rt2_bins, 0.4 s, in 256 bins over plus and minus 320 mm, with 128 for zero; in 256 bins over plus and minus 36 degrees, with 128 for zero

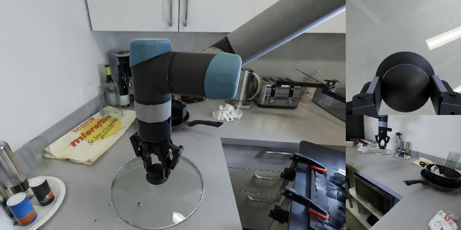R 501 302 186, -1 0 -100, -98 -19 1, 43. Camera 276 533 504, 54 -71 -45, -79 -61 1

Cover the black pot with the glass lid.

0 128 127 129 128 128 128 247
